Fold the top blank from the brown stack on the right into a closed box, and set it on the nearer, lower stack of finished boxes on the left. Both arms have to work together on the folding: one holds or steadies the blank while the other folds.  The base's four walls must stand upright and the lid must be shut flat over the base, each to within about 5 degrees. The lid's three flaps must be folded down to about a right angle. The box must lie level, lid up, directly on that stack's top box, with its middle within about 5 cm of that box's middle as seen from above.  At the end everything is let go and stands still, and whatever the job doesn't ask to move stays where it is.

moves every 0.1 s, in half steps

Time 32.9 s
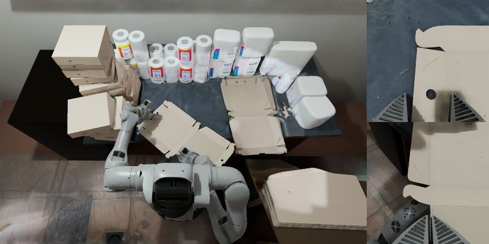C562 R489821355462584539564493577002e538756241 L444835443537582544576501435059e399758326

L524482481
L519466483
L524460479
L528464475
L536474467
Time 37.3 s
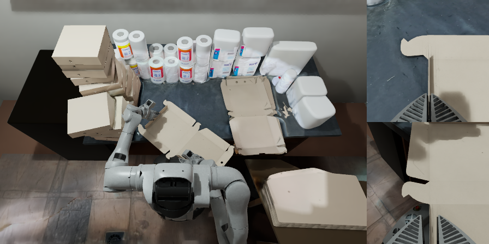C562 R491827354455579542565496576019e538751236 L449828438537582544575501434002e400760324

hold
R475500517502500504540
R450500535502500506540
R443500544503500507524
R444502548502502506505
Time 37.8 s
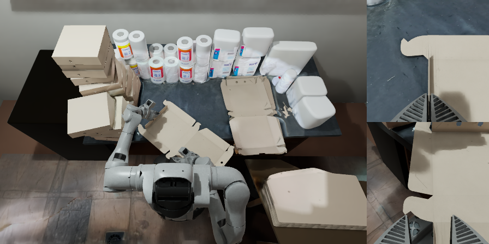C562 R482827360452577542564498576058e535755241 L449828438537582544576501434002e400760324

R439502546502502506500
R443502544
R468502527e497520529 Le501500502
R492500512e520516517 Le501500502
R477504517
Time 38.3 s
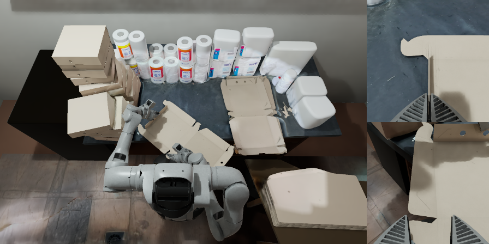C562 R473828366451576543565498576058e533759247 L449828438537582544576501434002e400760324

R474500515e502516525 Le501500502
R489500511e514514518 Le501500502
Re524512511 Le501500502
Re524510511 Le501500502
R474502515
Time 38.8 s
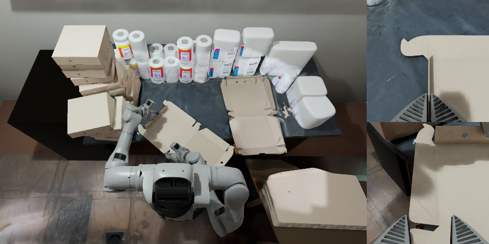C562 R469829368451576543565498576058e536762251 L449828438537582544576501434002e400760324

R474502515e498514525 Le501500502
R487500510e513512520 Le501500502
R501502502e525510513 Le501500502
R480504513
R479502511e501512523 Le501498502
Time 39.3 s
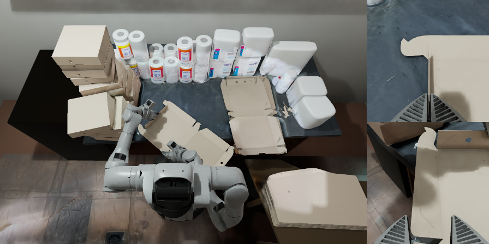C562 R465829371451575544565498576058e536765256 L449828438537582544576501434002e400760324

R490502507e512510517 Le499498503
Re523508512 Le501498502
R475508513
R475506513e498510525 Le501500502
R488502507e510510519 Le501500502
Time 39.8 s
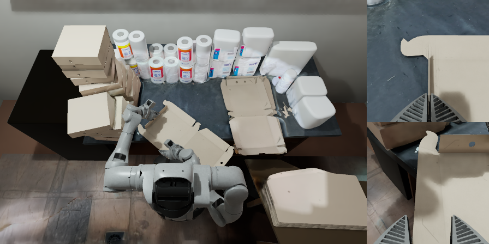C562 R461829373451575544565498576058e536767261 L449828438537582544576501434002e400760324

Re522508515 Le501500502
R477508512
R477508512e496508526 Le501500502
R487504506e509508520 Le501500502
R503504501e519508514 Le501500502
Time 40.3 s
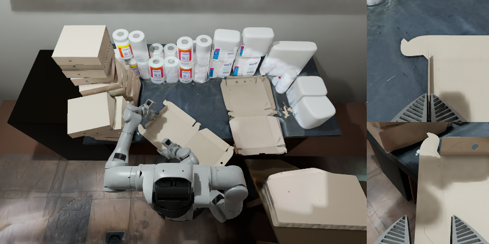C562 R457830375451575544565498576058e537769265 L449828438537582544576501434002e400760324

R482508510
R482506508e495506519 Le501500502
R487526506
R499526503e507502506 Le501500502
R499536503
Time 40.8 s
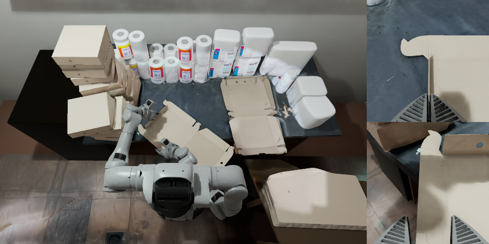C562 R454834376451575544565498576058e537770268 L449828438537582544576501434002e400760324

R508524514
R519514518
R517484519
R516466517
R524458525
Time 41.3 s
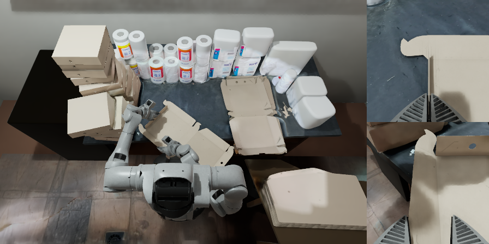C562 R457832380451575543565499576059e538771271 L449828438537582544576501434002e400760324

R528462529
R535470537e504506529
R540478542e504506531
R509502507
R476518469
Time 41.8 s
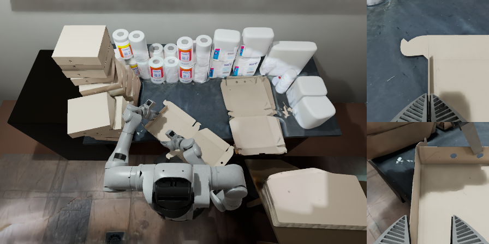C562 R462827386451575544565498576059e539772276 L449828438537582544575501434002e400760324

R475520467498498501460
R490512482496500502460
R499506494498500501460e495498493
R499506494498500501485
R502506495
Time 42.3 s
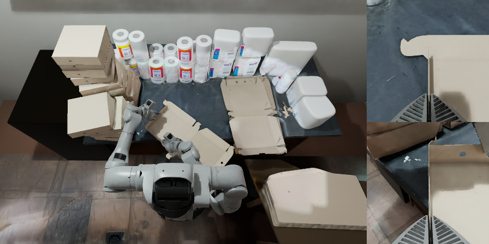C562 R459828383450575544565499576002e537771273 L449828438537582544575501434002e400760324

R502506495
R502506495
R502506495499500498514
R502504495499500498513
R502504495500500500510
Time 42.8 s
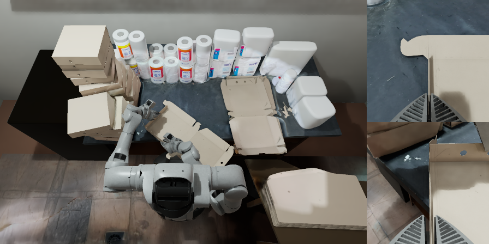C562 R459828383451575544565499576012e537771273 L449828438537582544575501434002e400760324

hold
hold
hold
R506460508500500500540
R512422517500500500540
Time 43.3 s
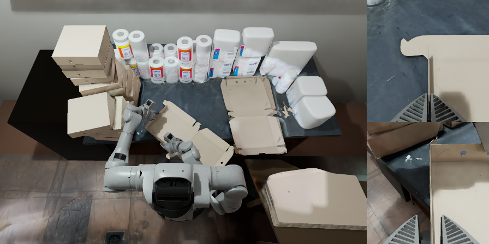C562 R460827382451576543565499576030e537771273 L449828438537582544575501434002e400760324

R531438541502500499530
R548476556502500499512
R553498558500500500506e506506534
R550500557e502504530
R543500555
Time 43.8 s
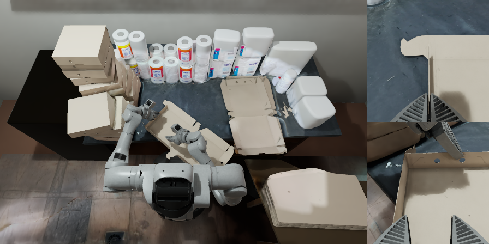C562 R471820393451576543565500576059e541773284 L449828438537582544575501434002e400760324

R547500558
R548500556
R549500558
R549500558e506500539
R549500558e506498539
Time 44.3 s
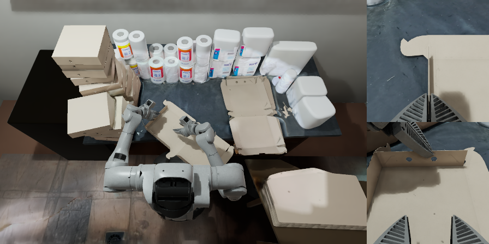C562 R484821407451576543565500576059e544774294 L449828438537582544575501434002e400760324

R546498556
R547498558
R549504559
R549510558
R548512556
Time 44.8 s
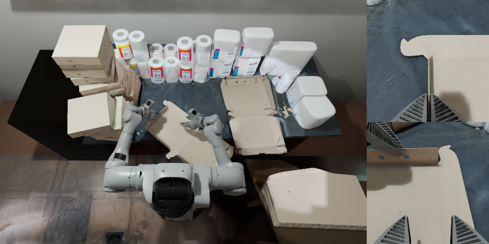C562 R497823422451576543565500576059e548772305 L449828438537582544575501434002e400760324

R544524553
R538536549
R538542547e518492532
R522546532e514494518
R516552517
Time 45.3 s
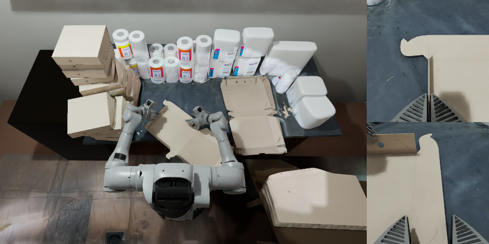C562 R505832431451576543565500576059e551771311 L449828438537582544575501434002e400760324

R493532494
R481508482
R477482477
R482468477
R477462473
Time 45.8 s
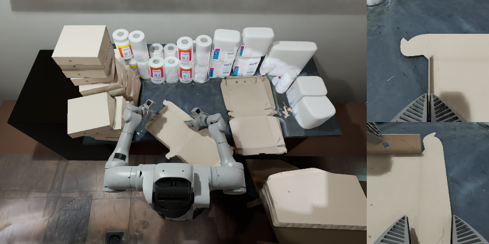C562 R502831429451575544565498576059e550772308 L449828438537582544576501434002e400760324

R472464466
R467474460
R469484459
R474492465
R492504486
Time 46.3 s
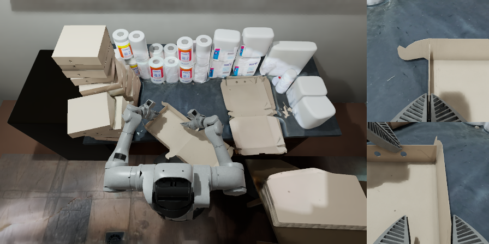C562 R496826422451575544565499576060e549773304 L449828438537582544576501434002e400760324

R506510504
R511510511
R508504514
R507502512
R507502512
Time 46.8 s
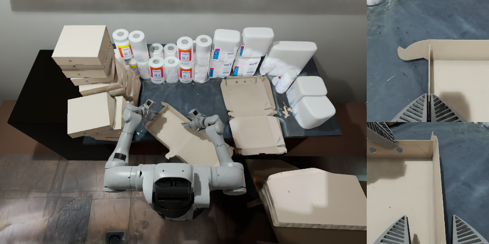C562 R498828423451576543565499576060e549772305 L449828438537582544576501434002e400760324

R507500510
R507500510
R507500510
R503500507
R500498504502500499460
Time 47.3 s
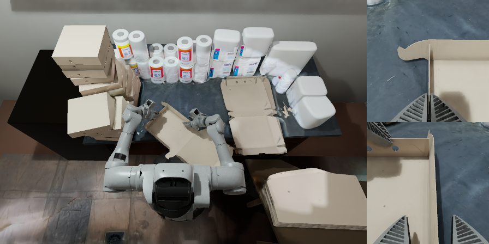C562 R500829425451576543565499576060e550772306 L449828438537582544576501434002e400760324

R499496503500500500460
R499496503500500500460
R499498503500500500484
hold
hold
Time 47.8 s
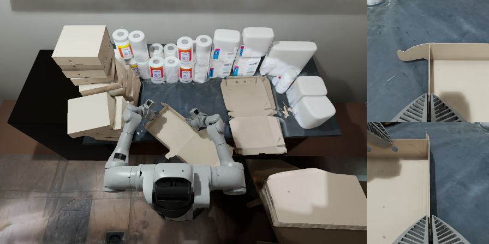C562 R500829425451576543565499576002e550772306 L449828438537582544576501434002e400760324

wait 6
R499500498500500500514
R499500498500500500512
R500500500500500500510
hold
hold
hold
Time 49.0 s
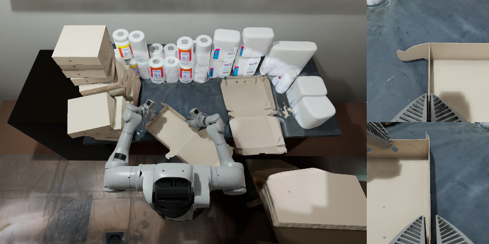C562 R500829425451576543565499576012e550772306 L449828438537582544576501434002e400760324

R525498483500500500521
R550496465500500500521
R562500456500500500512
R561502454
R562502456
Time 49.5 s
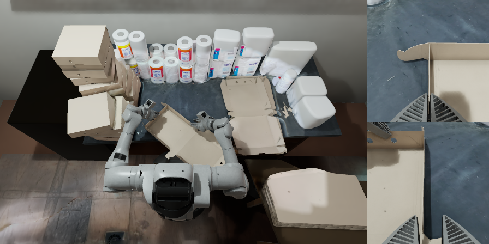C562 R513827418451575544566499575032e557772300 L449828438537582544576501434002e400760324

R562502456e555492457
R561502461489498509500e564486488
R574504469478498516500
R577502478474500520500
R575498487473500523500
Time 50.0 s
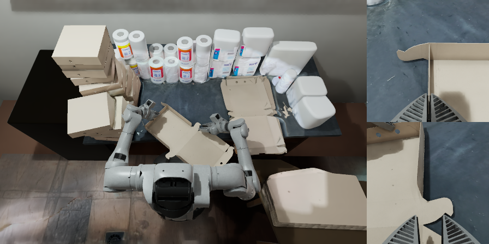C562 R528828409440574531564520574032e570768301 L449828438537582544576501434002e400760324

R574496490473500524500e573460554
R577494493475500524500e576452556
R586504493475502517500
R574504495476502519500
R540520496488500512500
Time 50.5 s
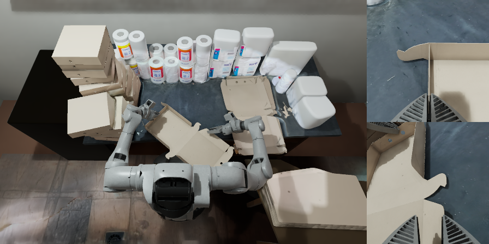C562 R542829404426565514556550566032e583759313 L449828438537582544576501434002e400760324

R532536504
R488526481e521494473
R470512465e533492451
R484498463509500490500
R486490467516500482500
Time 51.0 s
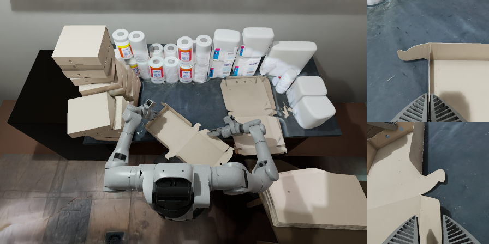C562 R540831401428567519559543569033e589757305 L449828438537582544575500434002e400760324

R482490464518500481500
R482494462516498482500
R480496463517498484500e518488425
R482494468517500484500e515486428
R485496470520500481500
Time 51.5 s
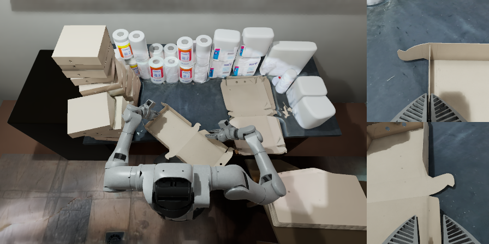C562 R536827397440573532564520574033e592755287 L449828438537582544575500434002e400760324

R486498471522498480500
R482500468520498481500
R482496473523500482500
R494506492513500490500
R507518506
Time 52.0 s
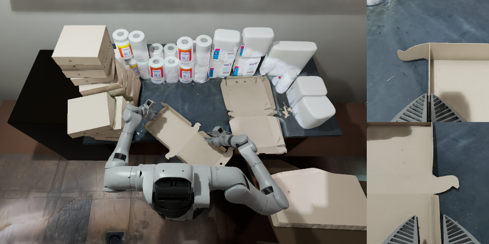C562 R534828393450575543565500576033e591754274 L449828438537582544576501434002e400760324

R514512513500500500467
R507498512502500499467
R501496506502500499486
R500498504
hold
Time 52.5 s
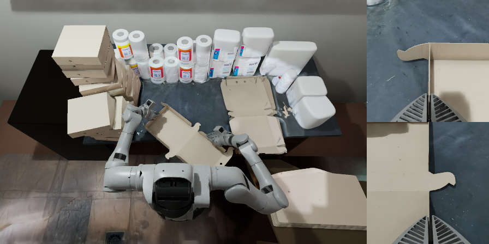C562 R536829394451575543565499576002e592754275 L449828438537582544576501434002e400760324

hold
R499498503500500500514
R501498502500500500512
R500500500500500500510
hold
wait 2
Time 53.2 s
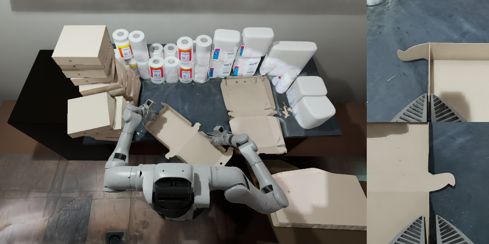C562 R536829394451575543565499576013e592754274 L449828438537582544576501435002e400760324

R516466480499500498487
R532432462499500498487
R533462436494498496500
R538506421491498493500 L494502502
R544518420491500493500 L489502505
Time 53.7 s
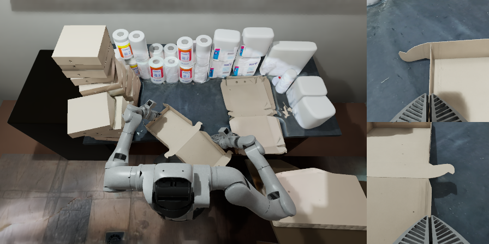C562 R544819385453577543565498576000e595747266 L451828438539581543575499434003e400760324

R531516445494500496500 L483502507
R518512445495500498500 L492502501
R531508441496500495500 L492502501
R537510428493498494500 L496500502
R521510447495498498500 L500500500
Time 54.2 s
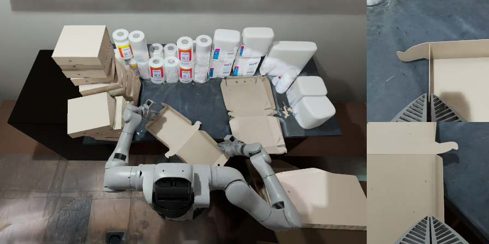C562 R552821372456581540565498576000e595741255 L449828438538582544575500434002e400760324

R521508447495500498500
R533506440494500496500
R537510428494500496500
R522508449
R521508447495498498500
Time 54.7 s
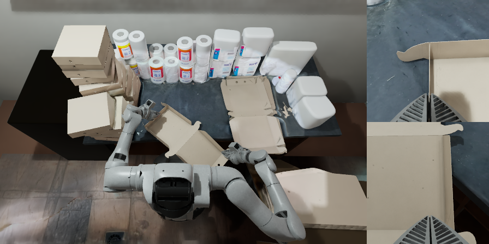C562 R559822360459583537565499576000e593735246 L449828438537582544575501434002e400760324

R531506441496498495500
R537508430493500494500
R522506449494500496500
R521518452495500498500
R527528447496498495500
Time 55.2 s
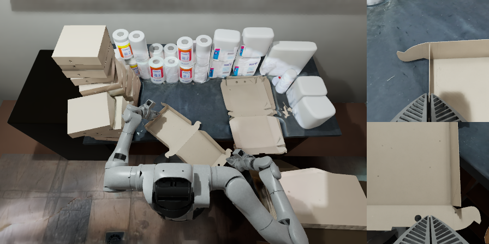C562 R566825348462586534565499576000e590730238 L449828438537582544575501434002e400760324

R537534439495500493500
R517550464
R503568488e483530507
R496572506e488542518
R499540513
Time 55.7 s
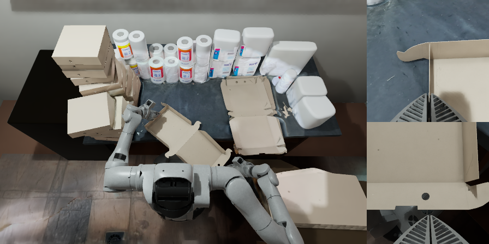C562 R568839341464588532565499576000e587732237 L449828438537582544576501434002e400760324

R491510524
R477496527
R477480527
R483466520
R481464521
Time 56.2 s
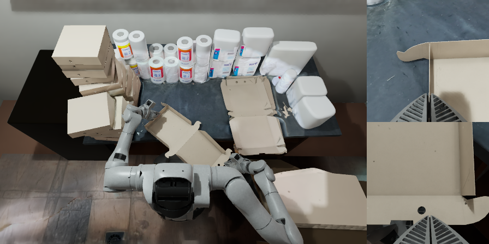C562 R564836346464587533565498576000e588734239 L449828438537582544576501434002e400760324

R474468520
R477478518
R485486515
R489492511
R489494509
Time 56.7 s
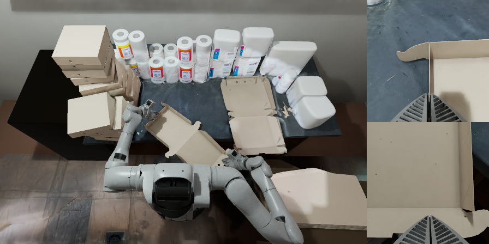C562 R560832350464588532565498576000e589735241 L449828438537582544576501434002e400760324

R491494508
R491496508
R491498508
R491498508
R496498506
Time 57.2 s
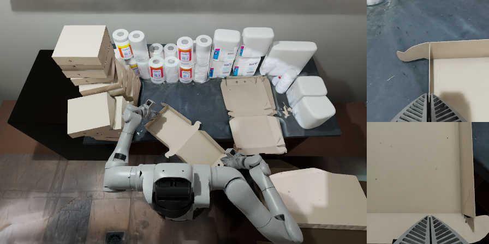C562 R558831352464588532565498576000e589736242 L449828438537582544576501434002e400760324

R497498503
hold
hold
R508496525509500511540
R517490549518500523540
R527488563524502527532
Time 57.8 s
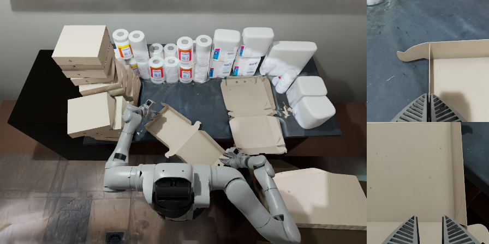C562 R559830357455581539565499576037e588739244 L449828438537582544576501434002e400760324

R526488565527502528510
R520490563527502528500
R515492561524500527500
R495508559516500517500
R477524558509500505500
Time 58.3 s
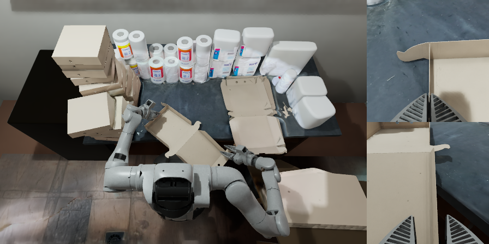C562 R561830370442563551566500575042e584749251 L449828438537582544576501434002e400760324

R464532553
R461534547
R479524527
R495512509
R502508499500502500460
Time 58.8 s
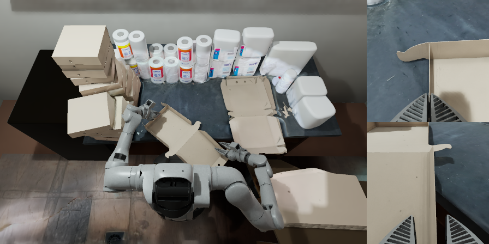C562 R554836378442562553566498575033e582754257 L449828438537582544576501434002e400760324

R502504499500500500460
R500502500500500500477
hold
hold
hold
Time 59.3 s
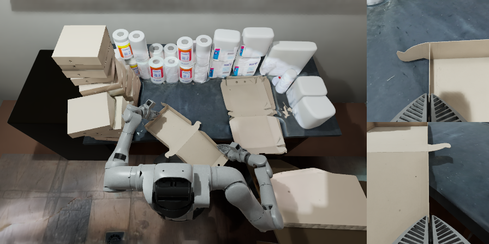C562 R554836378442562553566498575002e582754257 L449828438537582544576501434002e400760324

R500486500493500488498
R500474500483500477498
R497464497481500471498
R495468493481500471498
R493468494479500472498
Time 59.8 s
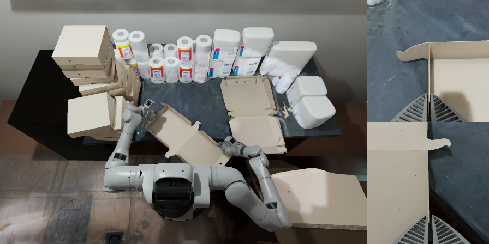C562 R553830378456579543566495575002e588749258 L449828438537582544576501435002e400760324

R494466496479500472498
R497476503490498482514
R501488506499498494514
R500498500499500498512
hold
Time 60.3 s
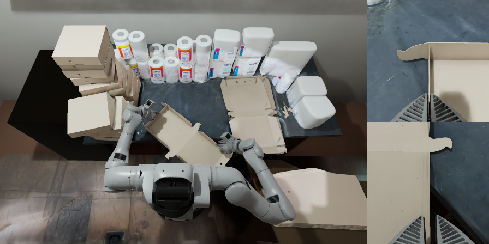C562 R553827378464585538565494576014e594748263 L449828438537582544576501434002e400760324

hold
hold
hold
R520458481
R537418460
R529450426
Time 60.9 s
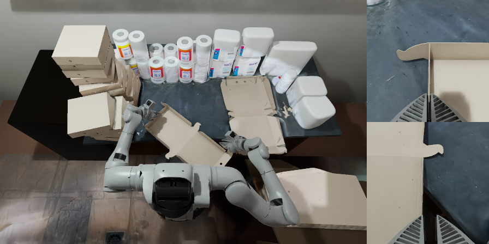C562 R559816375466585540565491575015e595744260 L449828438537582544576501434002e400760324

R519494413493500503500
R519506413493500503500
R512504441494498502500e494470455
R512508441494498502485e492470456
R517510434494500502485
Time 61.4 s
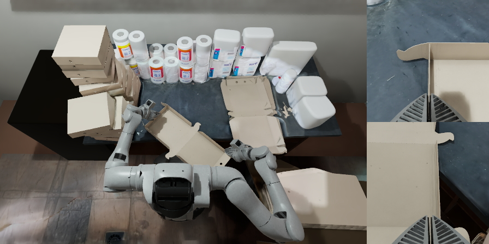C562 R563815360464586537565495576001e592737246 L449828438537582544576501434002e400760324

R522516423494500501500
R515512439
R512510447496500502500
R513506453
R512508458496500502500
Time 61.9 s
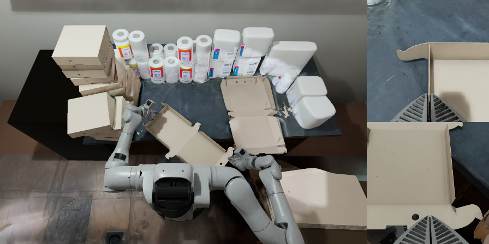C562 R567817348464587535565497576000e587731236 L449828438537582544576501434002e400760324

R510508463
R509506470
R508504473496500502500
R508504477
R506502482
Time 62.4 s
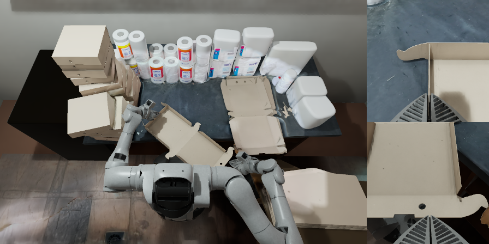C562 R569818343464587533565498576000e585729233 L449828438537582544576501434002e400760324

R504502483e485502491
R504502483e485504491
R503502488
R502500490
R503502492
